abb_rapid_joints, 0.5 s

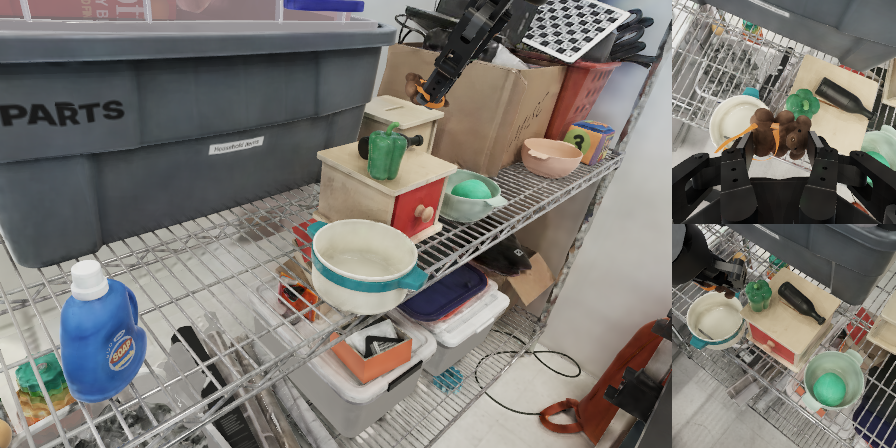R joints -200 -74 110 -145 -76 -43, 640 -29 246, 40 11 -91, 42 -91 8, 46. Camera 360 371 346, 62 -60 -51, -65 -75 9
MoveAbsJ [-200.1,-74.4,109.5,-145.4,-76.3,-43.1], vmax, fine, tool0;
g_MoveTo 46.4;

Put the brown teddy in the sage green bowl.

MoveAbsJ [-208.9,-59.7,100.2,-148.6,-73.3,-51.7], vmax, fine, tool0;
g_MoveTo 36.4;
